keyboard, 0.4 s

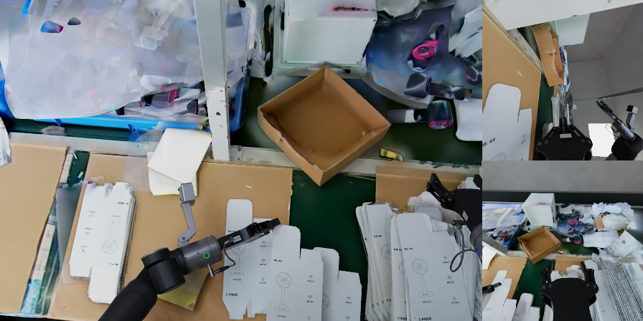R 388 811 301, 2 58 82, 100 1 -3, 70. L 75 1016 279, 90 16 41, 18 -98 -1, 2. Camera 1052, 0 92 39, 100 0 0

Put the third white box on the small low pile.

L> a96 r3 w19 q7 j1 x2
